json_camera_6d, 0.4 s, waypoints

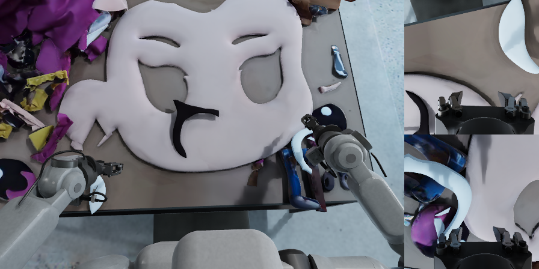R 372 -37 1031, 7 -27 96, -69 -71 -15, 61. L -294 96 973, 13 -2 99, -98 -12 12, 67. Camera 1076, 0 -30 -95
{"right": {"position": [0.372, -0.037, 1.031], "rotation": [-0.723, 0.651, 0.231, -0.687, -0.711, -0.149], "gripper": 0.061}, "left": {"position": [-0.294, 0.096, 0.973], "rotation": [-0.120, 0.992, 0.036, -0.985, -0.123, 0.124], "gripper": 0.067}}

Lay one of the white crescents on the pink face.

{"right": {"position": [0.348, -0.002, 1.027], "rotation": [-0.558, 0.783, 0.274, -0.825, -0.561, -0.075], "gripper": 0.062}, "left": {"position": [-0.355, 0.141, 0.957], "rotation": [0.147, 0.988, -0.035, -0.988, 0.146, -0.042], "gripper": 0.076}}
